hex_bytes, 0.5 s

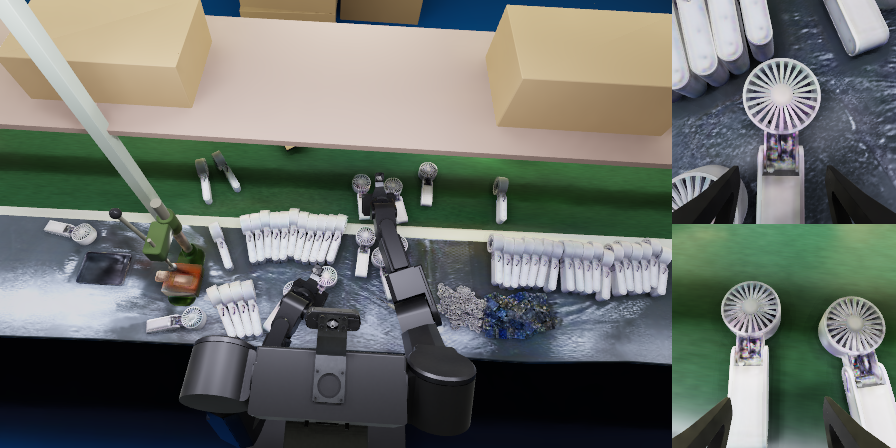R 156 1176 722, -4 70 71, 100 0 6, 57. L -36 1199 409, 30 79 54, 88 0 -48, 54. Camera 1268, 2 88 47, 100 -2 0

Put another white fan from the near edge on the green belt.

8008008008008008006BA7D37FC8557EA770817730
